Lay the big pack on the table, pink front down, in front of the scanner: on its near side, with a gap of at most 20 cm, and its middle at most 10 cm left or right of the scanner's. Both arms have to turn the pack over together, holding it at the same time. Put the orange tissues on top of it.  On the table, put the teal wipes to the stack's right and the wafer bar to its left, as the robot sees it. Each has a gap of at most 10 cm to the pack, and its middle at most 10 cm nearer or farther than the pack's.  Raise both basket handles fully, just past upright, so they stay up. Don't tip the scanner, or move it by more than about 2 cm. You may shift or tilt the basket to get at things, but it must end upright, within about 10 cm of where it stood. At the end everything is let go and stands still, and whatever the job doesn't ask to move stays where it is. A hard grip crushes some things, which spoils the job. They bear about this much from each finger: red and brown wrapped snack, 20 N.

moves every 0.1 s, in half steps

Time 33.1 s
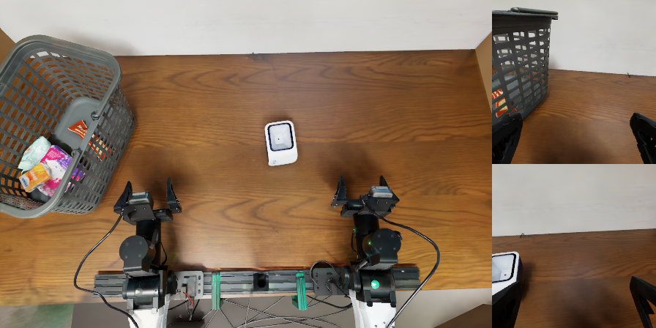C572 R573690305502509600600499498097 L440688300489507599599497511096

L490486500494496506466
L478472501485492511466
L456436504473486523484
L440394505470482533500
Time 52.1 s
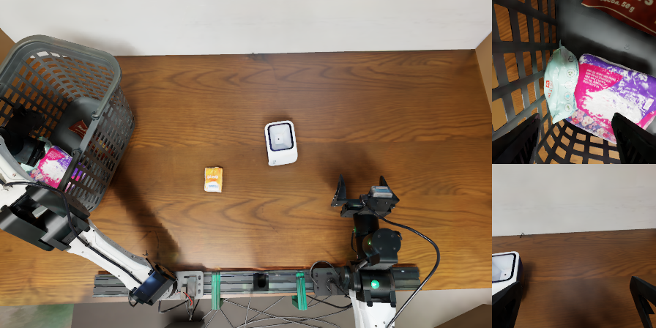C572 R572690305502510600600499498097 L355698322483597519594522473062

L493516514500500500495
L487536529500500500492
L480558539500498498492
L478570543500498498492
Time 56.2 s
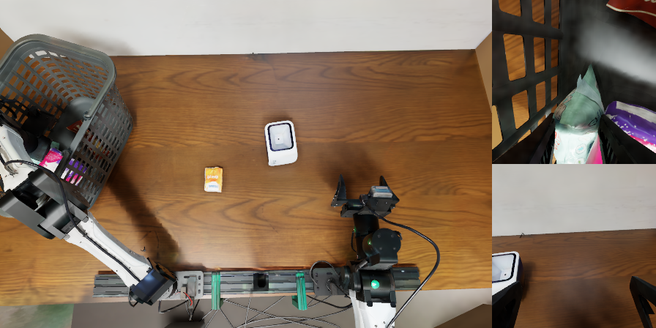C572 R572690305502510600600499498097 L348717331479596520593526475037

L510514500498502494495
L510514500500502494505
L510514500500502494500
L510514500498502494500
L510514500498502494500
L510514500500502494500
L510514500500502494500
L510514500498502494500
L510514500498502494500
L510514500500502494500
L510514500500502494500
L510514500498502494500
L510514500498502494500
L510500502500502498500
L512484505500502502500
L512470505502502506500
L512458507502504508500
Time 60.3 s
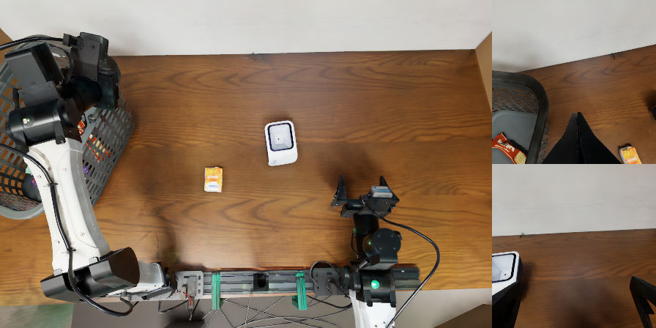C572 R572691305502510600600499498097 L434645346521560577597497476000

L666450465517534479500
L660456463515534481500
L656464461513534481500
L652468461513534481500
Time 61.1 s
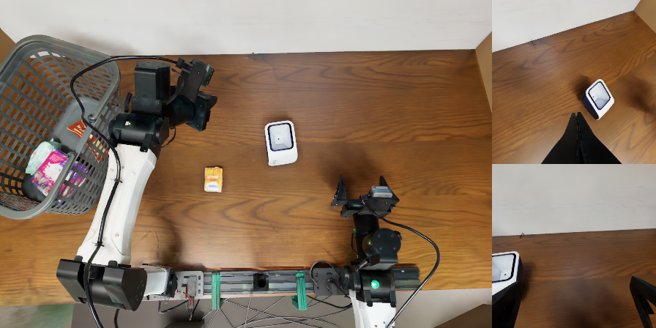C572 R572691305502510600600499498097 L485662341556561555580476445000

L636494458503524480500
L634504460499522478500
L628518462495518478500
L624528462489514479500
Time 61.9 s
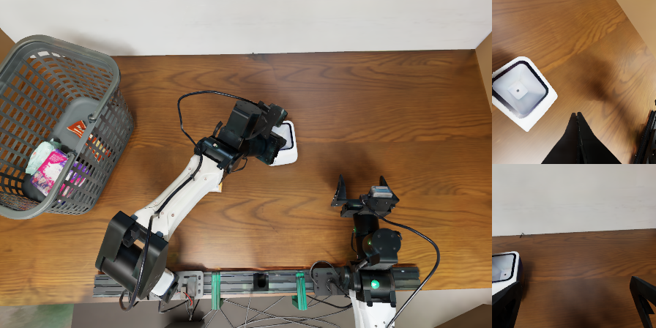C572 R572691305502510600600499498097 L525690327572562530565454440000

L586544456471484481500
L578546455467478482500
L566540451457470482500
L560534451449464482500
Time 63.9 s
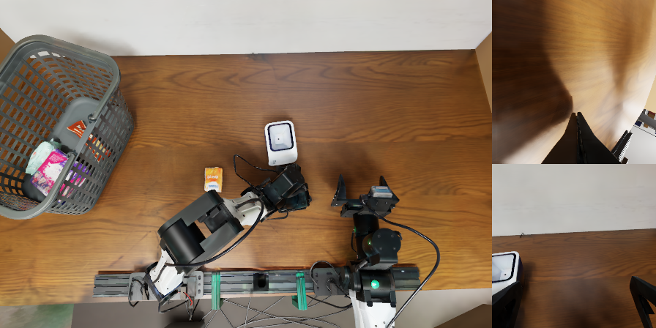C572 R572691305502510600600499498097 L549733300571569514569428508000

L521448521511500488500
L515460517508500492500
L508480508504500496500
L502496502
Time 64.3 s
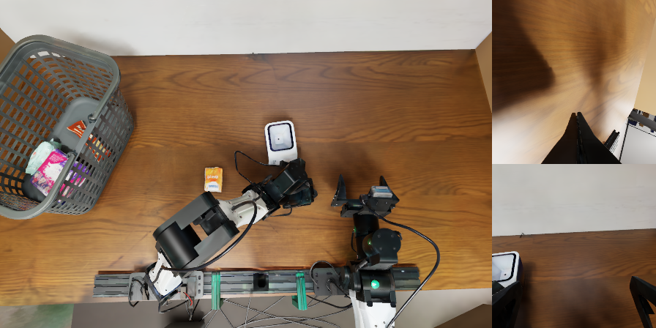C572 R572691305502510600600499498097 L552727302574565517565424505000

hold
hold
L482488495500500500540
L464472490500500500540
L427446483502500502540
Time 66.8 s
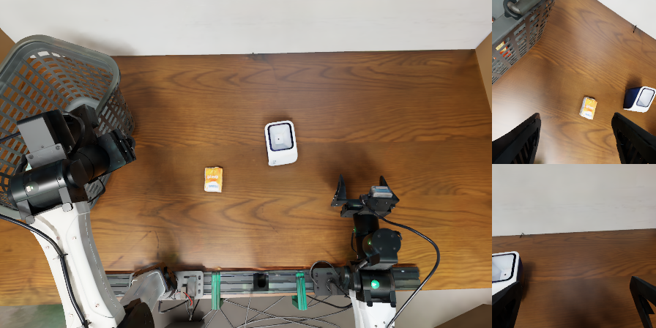C572 R572691305502510600600499498097 L429657311506582557589470534063

L341490527488504536500
L339508525482510535500
L339520527478514533500
L345538525474524533500
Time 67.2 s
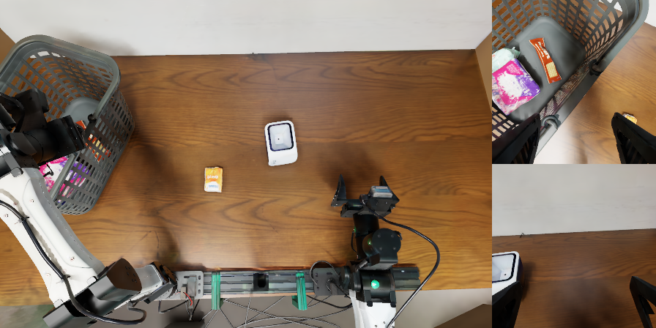C572 R572691305502510600600499498097 L402655315490584553593489535063

L349552523472530533500
L361572520468540535500
L369582518464546534500
L379596519460554534500
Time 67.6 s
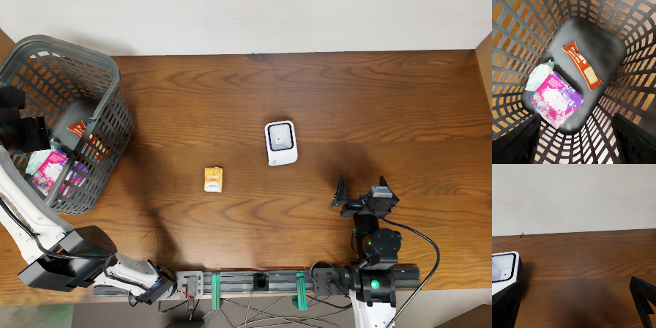C572 R572691305502510600600499498097 L379663319482589543598511518063

L381602519461556532500
L391618517459558528500
L397628517459558524500
L417638518461550514500
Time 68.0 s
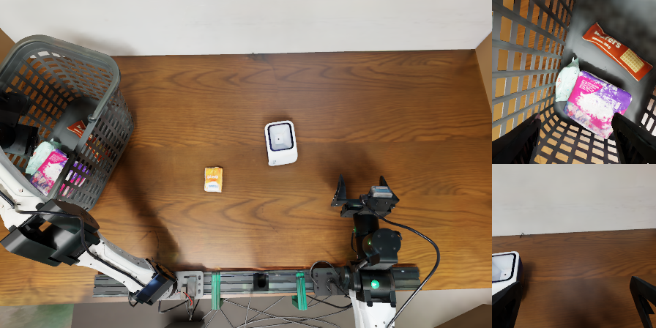C572 R572691305502510600600499498097 L362679323479592532596526488063

L429644519464542506500
L453626514472526499500
L469606511480514493500
L484568503488506493500
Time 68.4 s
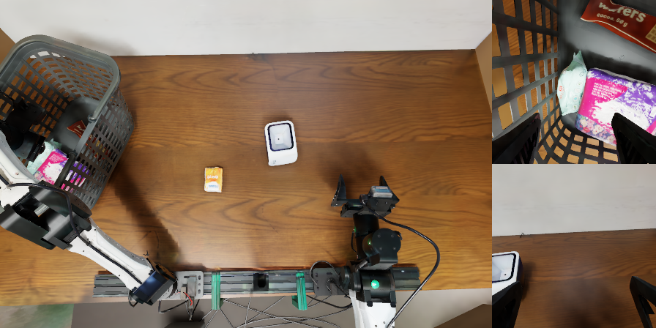C572 R572691305502510600600499498097 L356696325482596522592524471063

L490542504494502496500
L492528502
L494528502496500494500
L496528500496500494500
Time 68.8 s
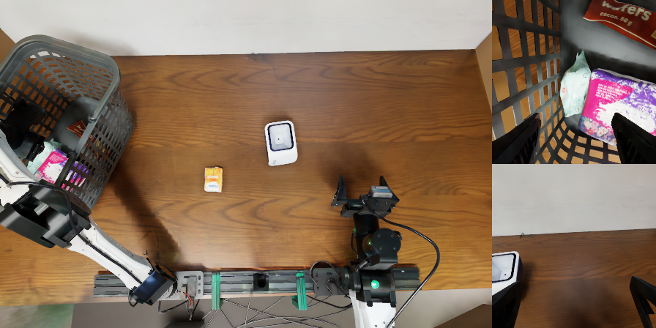C572 R572691305502510600600499498097 L355696326481596522592526470063

L498534498496500492500
L502536496494498492500
L502526496496498494500
L504516496
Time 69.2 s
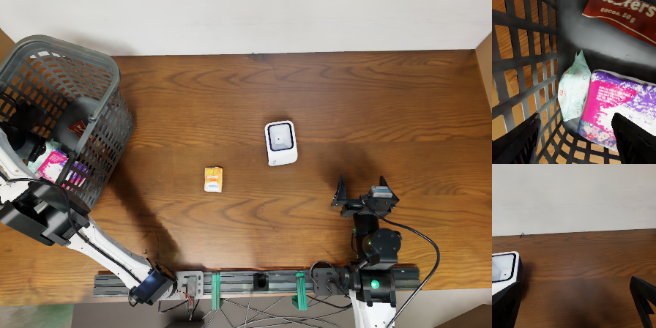C572 R572691305502510600600499498097 L354699326482596520592524469063

L504508496
L504506496
L504504498
L504504500
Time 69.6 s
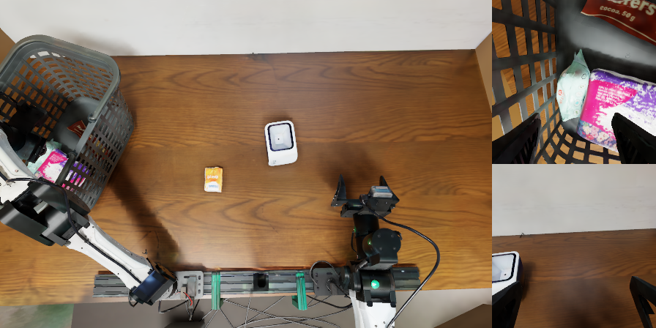C572 R572691305502510600600499498097 L354700325483596520592523469063

L504502500
hold
hold
hold
L494506504502502498495
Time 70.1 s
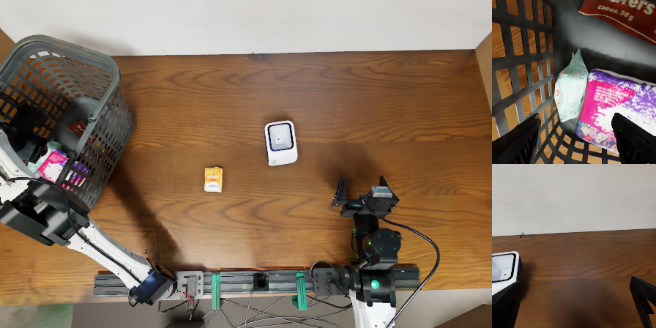C572 R572691305502510600600499498097 L354700325483597519592522469063

L488514505504506496495
L471532511506510492491
L459544516510516490493
L463548518510516494500
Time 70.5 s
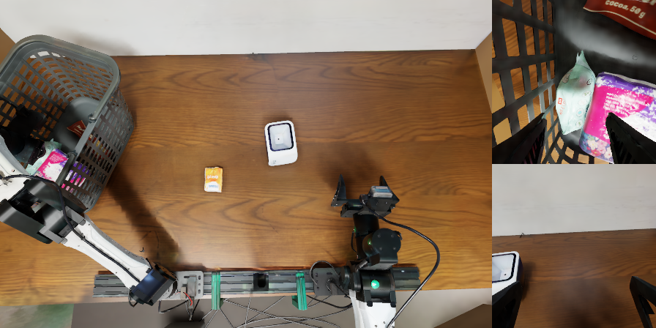C572 R572691305502510600600499498097 L350707326489597522593518468053

L475542517508516496500
L487528517508514500500
L492538508502510498500
L496548500498506498500
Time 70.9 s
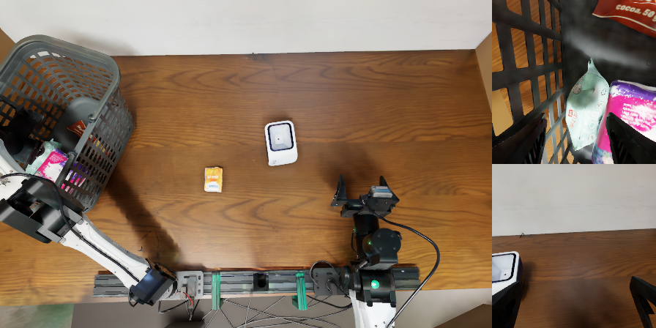C572 R572691305502510600600499498097 L348709329488595528591521465052

L502556494496504496500
L507564488494504494500
L515566483490504490500
L515572481488504489500
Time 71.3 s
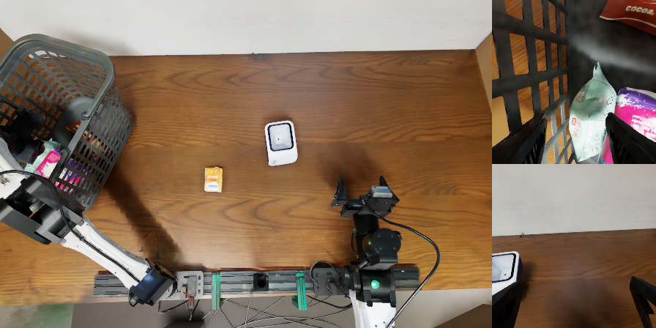C572 R572691305502510600600499498097 L347711330486594531590525465052

L517576481489504487500
L515564483488504489500
L519562481489504487500
L519562479487504487500
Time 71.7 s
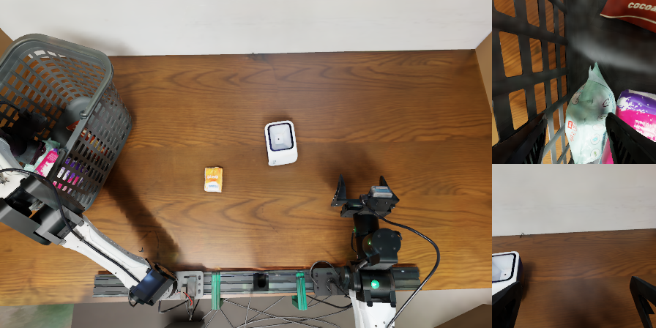C572 R572691305502510600600499498097 L346712330485594532590526465052

L519562479487504487500
L517560481487502487500
L517562481487502487500
L517560481487502487500
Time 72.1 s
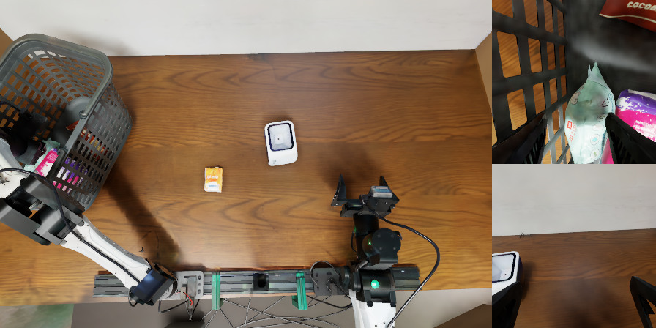C572 R572691305502510600600499498097 L347715330487594531590524464052

L515556483489502487500
L502528494494502496500
L494492502
L484460509508500510500
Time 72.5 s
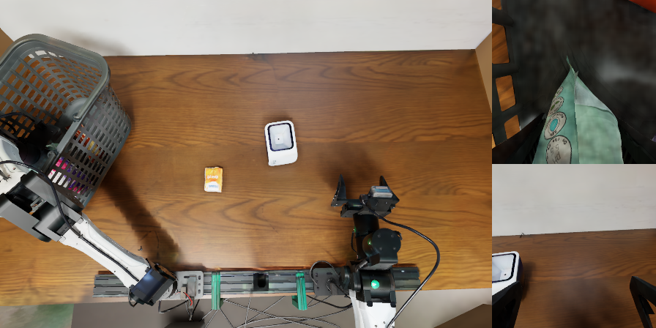C572 R572691305502510600600499498097 L351725327495597523591514462052

L483458511508498510500
L486458509508498508500
L486460509508498508500
L485460511508498508500
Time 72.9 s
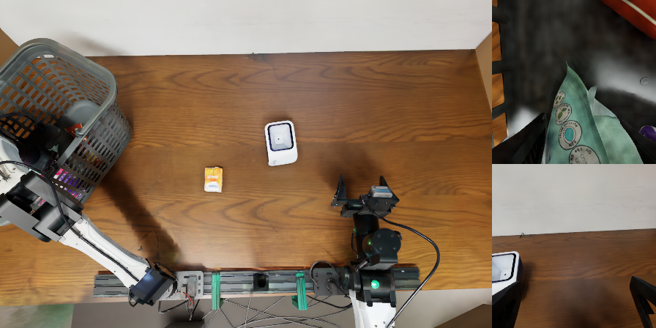C572 R572691305502510600600499498097 L350725326495597523591514462052

L488462509508498508500
L490464510508500508500
L492468508506500506500
L494474510506500506500
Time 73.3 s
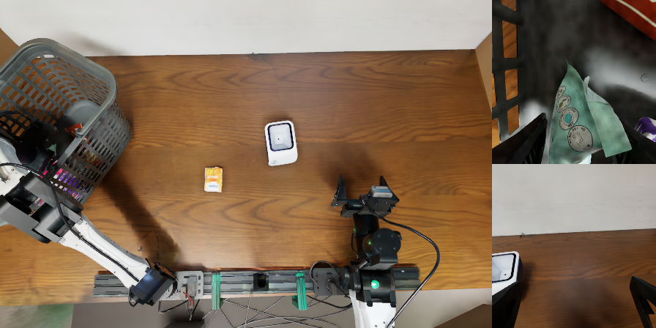C572 R572691305502510600600499498097 L349722327493597525591517462052

L498484508
L502496504
L504504502
L504508502
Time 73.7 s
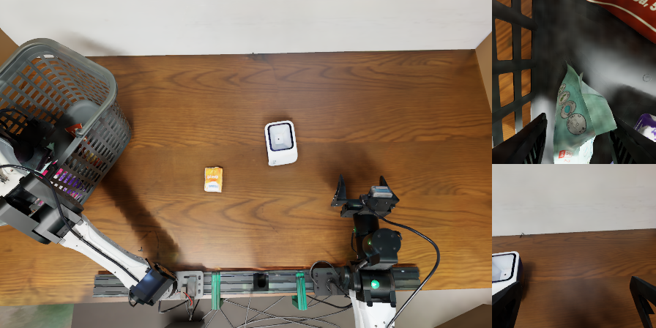C572 R572691305502510600600499498097 L348720327491596527591519463052

L504508500
L506508500
L504508500
L506508498
L504508498
L504508498
L504508496
L504508496498500498493
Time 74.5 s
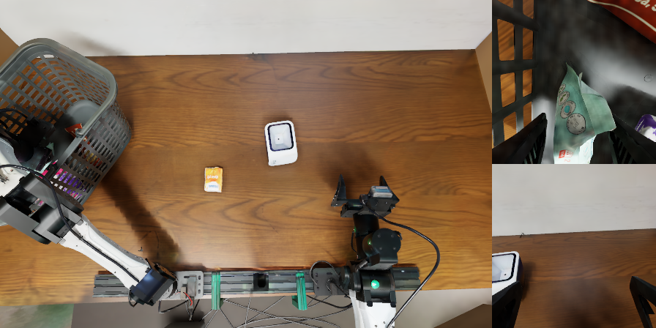C572 R572691305502510600600499498097 L348720327491596527591519463051

L504508498498500498493
L502504500498500498486
L500502500498500498486
L500502500500500500486
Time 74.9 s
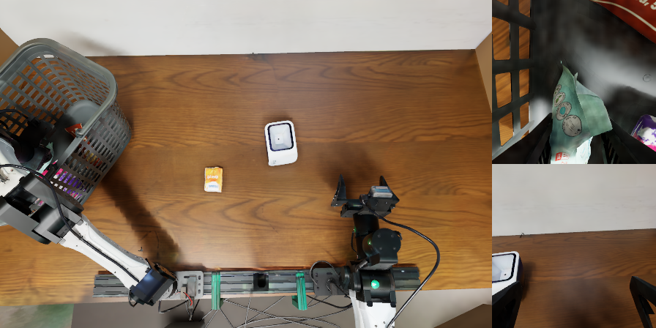C572 R572691305502510600600499498097 L348720327491596526591519463038

L498502502500500500486
L500502500500500498486
L500502500500500500493
L500502502500500500493
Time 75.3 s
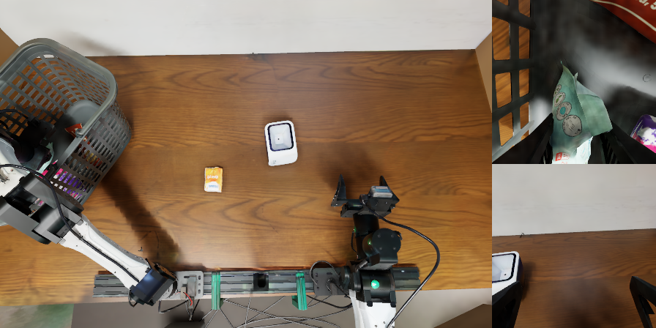C572 R572691305502510600600499498097 L348720327491596526591519463037

L500502500500500500493
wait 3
L502494500
L502486500502500502490
L502474502502500504490
L504464502504500506490
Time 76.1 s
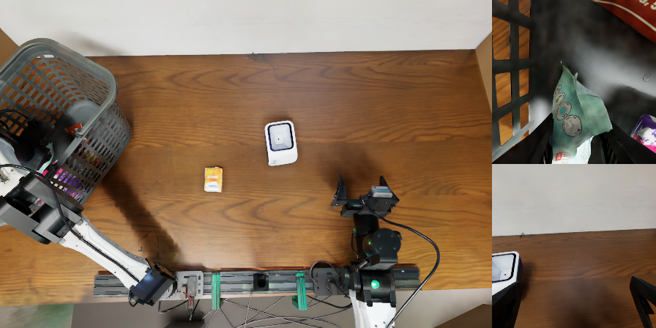C572 R572691305502510600600499498097 L348720327491596526591519463037

L504446504506500510490
L506430504507500514490
L508422504507500516490
L510424506507500516490
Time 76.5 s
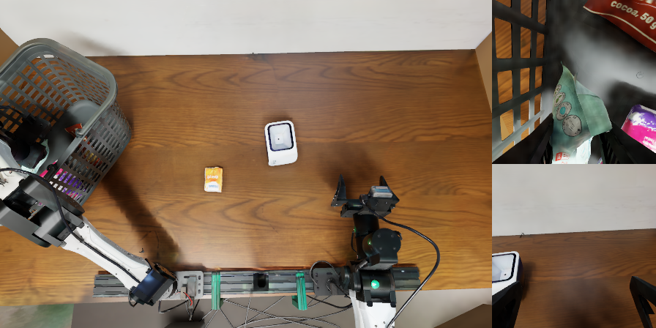C572 R572691305502510600600499498097 L349713327487595529590523464037

L508438506507500514490
L508452506505502512490
L506468502502500508490
L506478502502500508490
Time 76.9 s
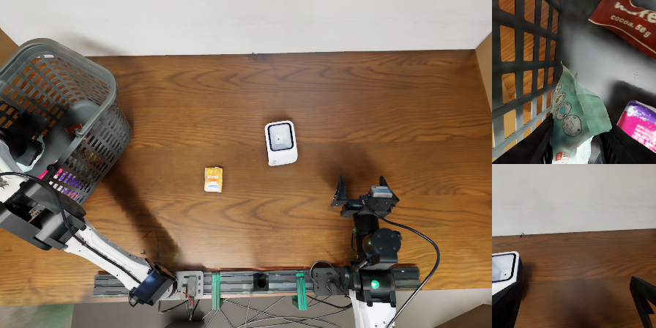C572 R572691305502510600600499498097 L349708328484594531590527465037

L506480502500502506490
L506480502500502506490
L504478504502502506490
L504478504502502506490
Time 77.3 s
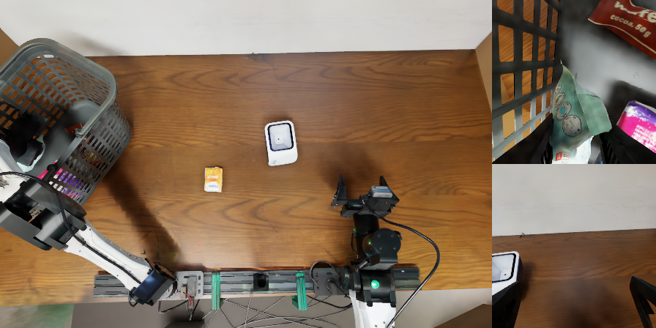C572 R572691305502510600600499498097 L349708328484594531589528465037

L504480504502502506490
L504486502
L502496500
L498504498
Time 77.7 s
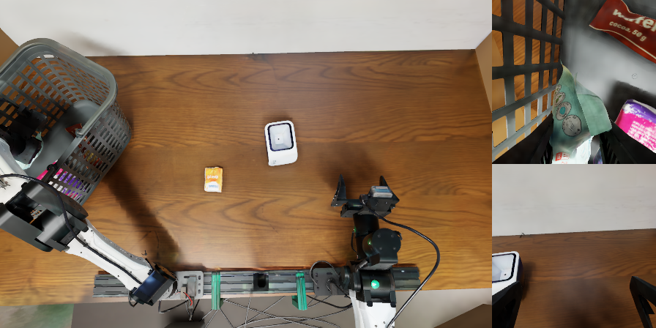C572 R572691305502510600600499498097 L350705328481593532589530465037

L498506498
L498504500
L498504500
L498504500
L500504500
L500504500
L500504500
L500504500
L500488498
L500474498
L512444501502504500490
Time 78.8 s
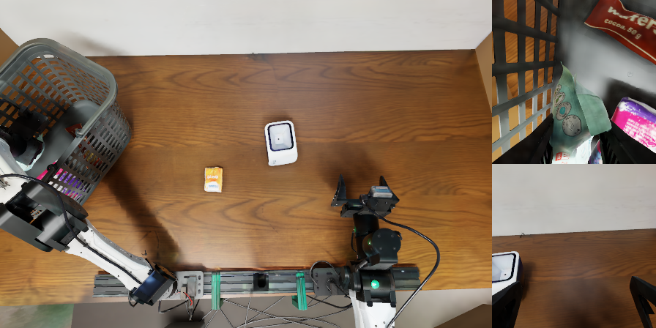C572 R572691305502510600600499498097 L351704327483594531589528464037

L520412507506508502490
L541388514512518507490
L561366521518528509490
L583354524524540511490
